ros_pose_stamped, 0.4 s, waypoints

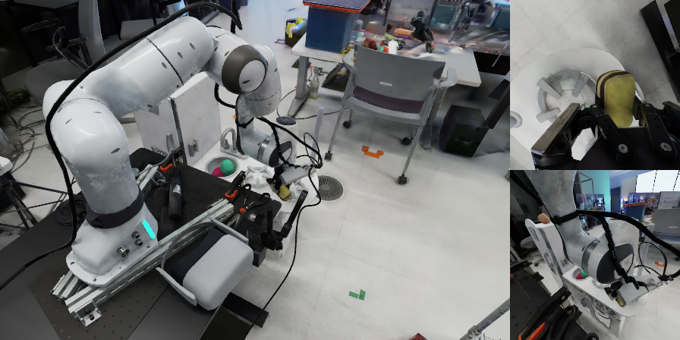R 552 -178 76, 3 -2 -100, -87 49 -3, 42. Camera -253 -527 984, 63 38 -67, 51 -86 0
pose: {position: {x: 0.5523, y: -0.1783, z: 0.0758}, orientation: {x: -0.505, y: 0.863, z: -0.013, w: 0.007}}
gripper: {position: 0.0418}

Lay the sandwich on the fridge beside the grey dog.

pose: {position: {x: 0.5396, y: -0.1723, z: 0.1008}, orientation: {x: -0.506, y: 0.863, z: 0.000, w: -0.002}}
gripper: {position: 0.0017}
